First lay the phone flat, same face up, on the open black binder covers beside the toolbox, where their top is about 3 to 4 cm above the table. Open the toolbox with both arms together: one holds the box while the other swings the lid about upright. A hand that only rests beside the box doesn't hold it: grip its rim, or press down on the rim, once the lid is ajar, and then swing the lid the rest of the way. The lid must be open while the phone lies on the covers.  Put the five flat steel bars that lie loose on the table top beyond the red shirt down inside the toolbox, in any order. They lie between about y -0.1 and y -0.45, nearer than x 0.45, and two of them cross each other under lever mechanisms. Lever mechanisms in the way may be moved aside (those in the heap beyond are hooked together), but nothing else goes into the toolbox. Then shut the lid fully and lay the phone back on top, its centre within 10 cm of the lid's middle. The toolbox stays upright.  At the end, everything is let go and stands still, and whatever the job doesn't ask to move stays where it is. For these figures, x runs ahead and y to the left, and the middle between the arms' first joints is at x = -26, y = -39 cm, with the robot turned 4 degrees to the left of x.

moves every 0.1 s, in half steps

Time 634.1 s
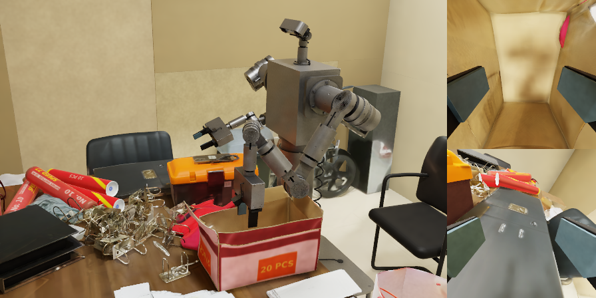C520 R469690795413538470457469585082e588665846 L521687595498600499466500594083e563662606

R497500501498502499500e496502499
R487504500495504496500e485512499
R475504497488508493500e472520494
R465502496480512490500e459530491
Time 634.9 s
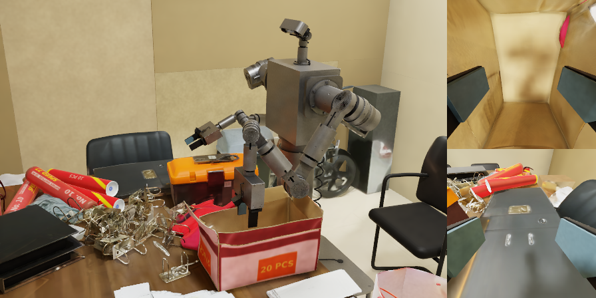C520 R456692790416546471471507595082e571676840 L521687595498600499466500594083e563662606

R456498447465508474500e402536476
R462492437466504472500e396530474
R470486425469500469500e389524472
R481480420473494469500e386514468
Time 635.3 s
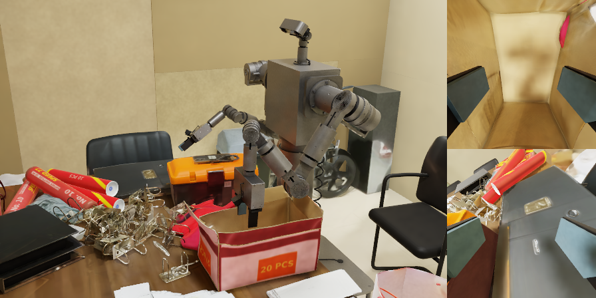C520 R450692778426555462479535591082e552682835 L521687595498600499466500594083e563662606

R491474420480490469500e388504469
R502466420483486470500e385496470
R512460428489482472500e389486472
R520460439495482475500e393478473
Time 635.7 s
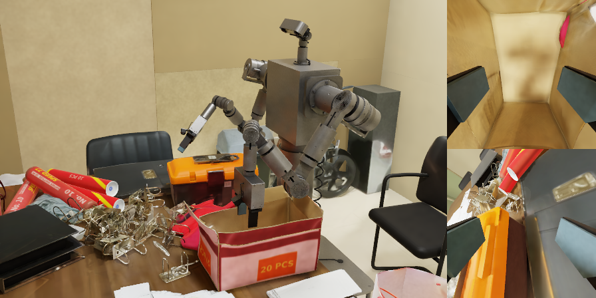C520 R452685759448565445481554582082e526681828 L521687595498600499466500594083e563662606

R524458451501482479500e399472473
R528460466507480481500e407466476
R527462478510482485500e416464479
R523468489511484489500e432464483
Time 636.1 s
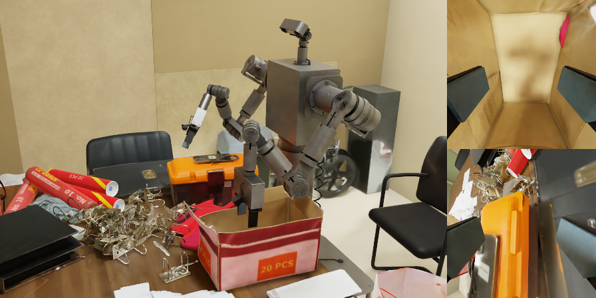C520 R459677752466574442478554581082e508674823 L521687595498600499466500594083e563662606

R520474497511486493500e441466487
R514478503512490496500e453470489
R509484505510492497500e465476491
R502490505507494498500e478486496
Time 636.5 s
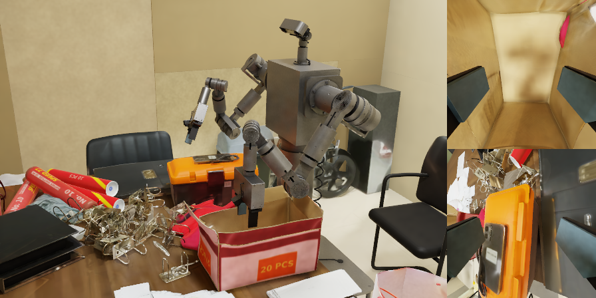C520 R463673751473578444474550583082e499669820 L521687595498600499466500594083e563662606

R500498504e490492498
hold
hold
R499502504
R499502504
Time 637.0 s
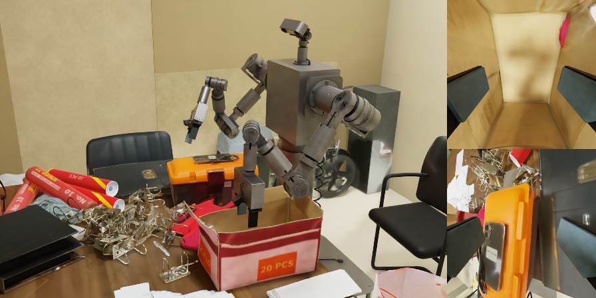C520 R463672752473579445474549583082e498668820 L521687595498600499466500594083e563662606

hold
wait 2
R504500489501498498500e493494495
R516500457505490491500e472478479
R532500426511484483500e447454459
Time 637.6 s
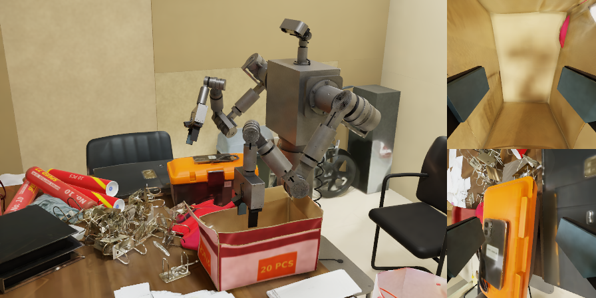C520 R466674747480583448472547584082e493664817 L521687595498600499466500594083e563662606

R540500415518482479500e432432447
R544502421527486478500e427412439
R539502442534494478500e429398437
R526498465537502482500e442396442
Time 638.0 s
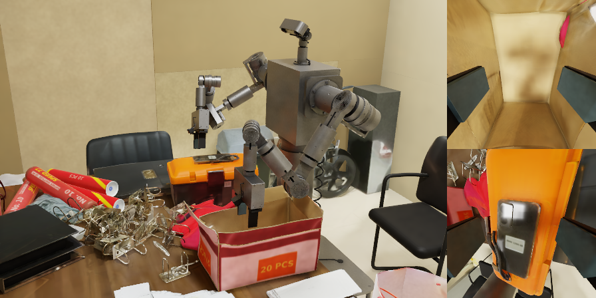C520 R475675733499593462472536589082e480649807 L521687595498600499466500594083e563662606

R513494481535508487500e456400447
R503492493528512493500e472418462
R498494499518510498500e485448477
R498496499506502500500e495480492
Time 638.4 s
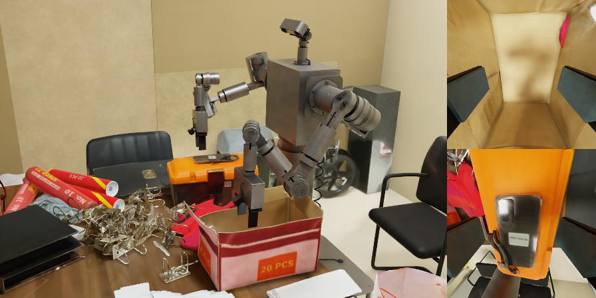C520 R476673730503598482481518596082e473632798 L521687595498600499466500594083e563662606

hold
hold
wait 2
R501512498e498498506
R505540498e496496518
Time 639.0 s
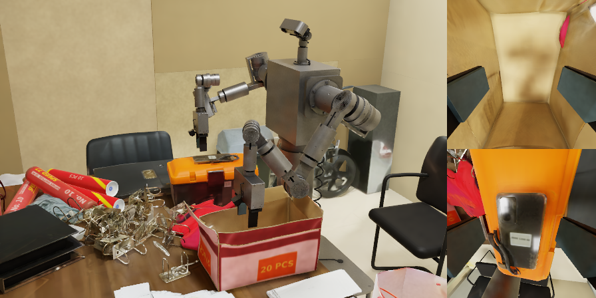C520 R477676729504598482480518596082e473631798 L521687595498600499466500594083e563662606

R511560500e495496526
R509552503e496496522
R504524506e498498510
R501504503
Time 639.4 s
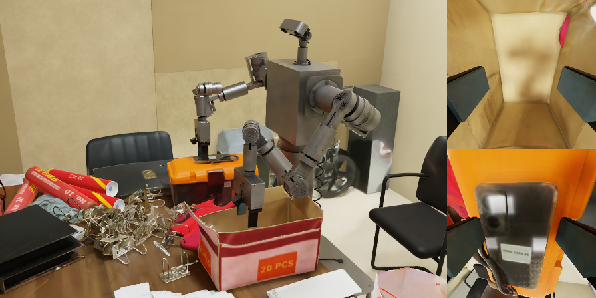C520 R479684729504598483480518596082e472631801 L521687595498600499466500594083e563662606

hold
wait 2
R500502496503500499500e502500488
R500504489508500501500e506502466
R502504488509500503500e508502462
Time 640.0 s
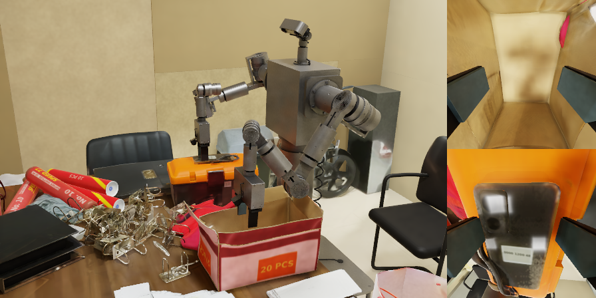C520 R479684728503599486480514597082e473631799 L521687595498600499466500594083e563662606

R503502493e505500481
hold
hold
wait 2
R499502497504500500500e503500486
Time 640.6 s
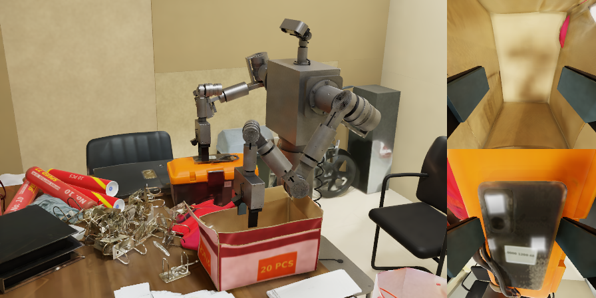C520 R479684728503599487480513597082e473631797 L521687595498600499466500594083e563662606

R497506497514500503500e509500463
R500506496516500504500e511500459
R501502496506502500500e506500479
R503504497
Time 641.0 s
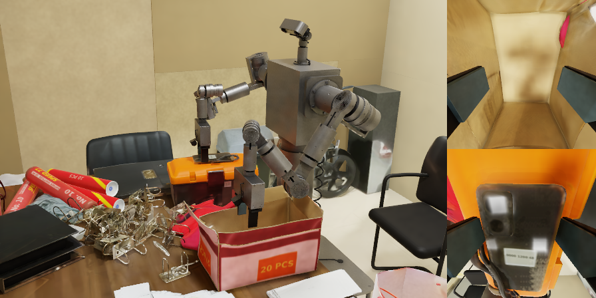C520 R479684727501600495479505598082e475631791 L521687595498600499466500594083e563662606

hold
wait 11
R500500500492500499500
R500496500484500496500
R499500502491500497500e506530517
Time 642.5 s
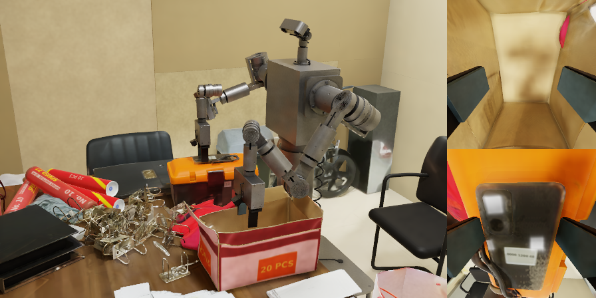C520 R478685727502599489480511597082e475633794 L521687595498600499466500594083e563662606

Re509522499
R505500498
hold
hold
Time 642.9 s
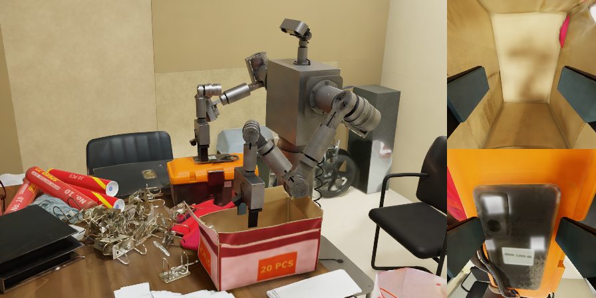C520 R478685728503599488480512597082e476635794 L521687595498600499466500594083e563662606

hold
R500502500504500501500e499494491
R501506498512500502500e498478476
R501506498514502503500e497472473
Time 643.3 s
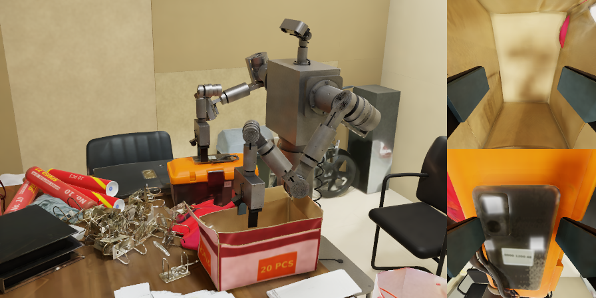C520 R479684727502600492479508597082e475633792 L521687595498600499466500594083e563662606

R501502498507502503500e499486487
R501514498507502503500e501490485
R498502499
R496516500507502503500e502496490
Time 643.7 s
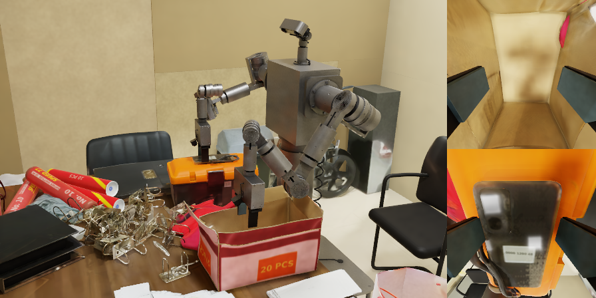C520 R479684727502600494479507598082e475632791 L521687595498600499466500594083e563662606

R492514504507504503500e500494494
hold
R487518501507504505500
R487518501507504505500
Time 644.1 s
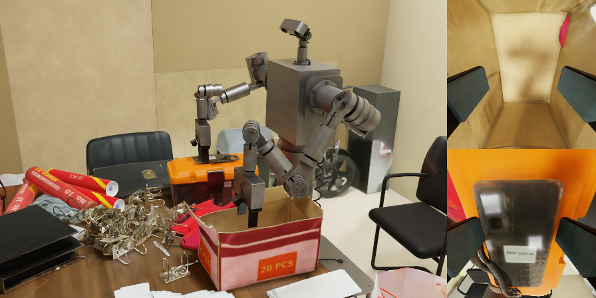C520 R480684726503600493479507598082e475632791 L521687595498600499466500594083e563662606

hold
R490514505507504505500
R490516505507504505500
R497504501
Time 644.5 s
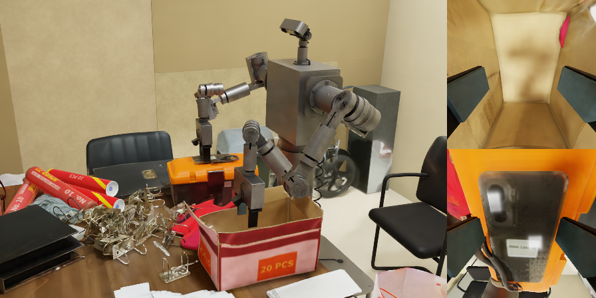C520 R480684726503600493479507597082e476632790 L521687595498600499466500594083e563662606

R486516508507504505500
R497502501
R483516506507506505500
R496502500
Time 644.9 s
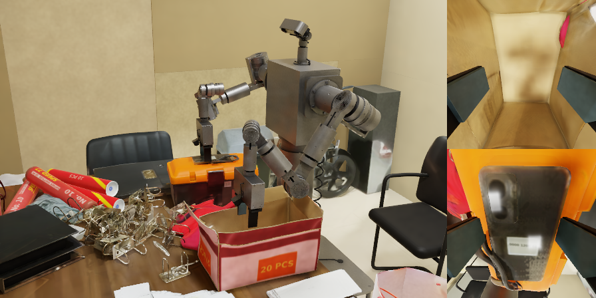C520 R481684726503600494478507597082e476632790 L521687595498600499466500594083e563662606

R480516508505506504500
R495504502
R479516509505506504500
R497504503e495490502
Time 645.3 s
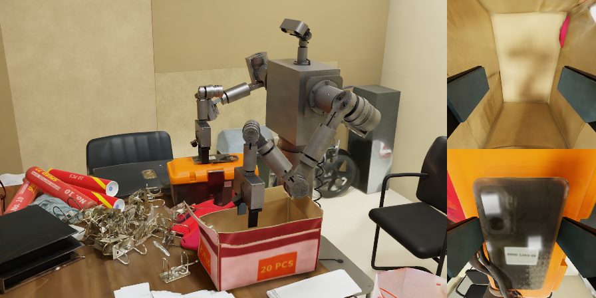C520 R479685726502600494480506598082e476632790 L521687595498600499466500594083e563662606

Re495490502
hold
hold
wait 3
R500500500504500501500
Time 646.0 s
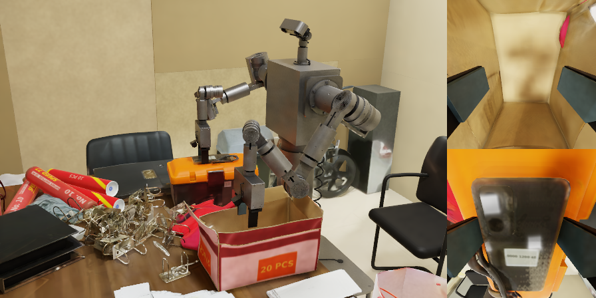C520 R479686727501600495480505598082e476631790 L521687595498600499466500594083e563662606

R500502500509500503500
R500502500506500502460e512512479 L500500500500500500460
R501500498502500501460e511516489 L500500500500500500460
R503502499501500498460 L500500500500500500463
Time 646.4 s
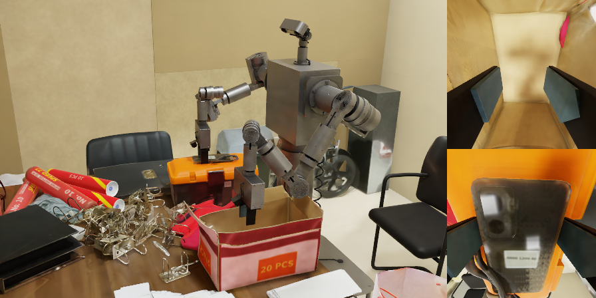C520 R478686727500600499481501598081e477632787 L521687595498600499466500594044e563662606

R500500500500500500460 L500500500500500500481
R500500500500500500460 L500500500500500500491
hold
hold
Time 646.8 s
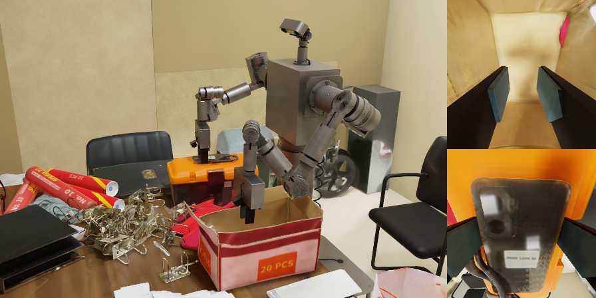C520 R478686727500600499481501598081e476632788 L521687595498600499466500594032e563662606

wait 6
R494498511e497498509
R478492541501498498490e486498537
R464484580501494498490e477498573
R455478609499492497490e474496604
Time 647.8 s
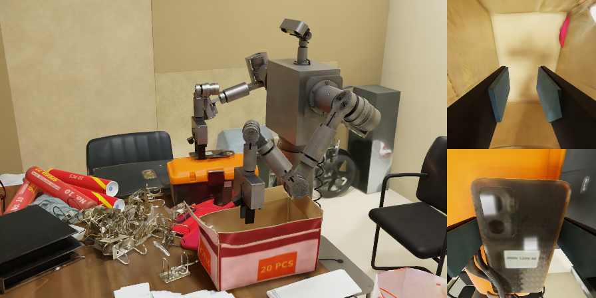C520 R474684739502600499477501597081e474632798 L521687595498600499466500594031e563662606

R451472633499492497490e479492626
R456466646500492500490e488488636
R468464644499492502490e500484632
R479470626499492504490e510486617
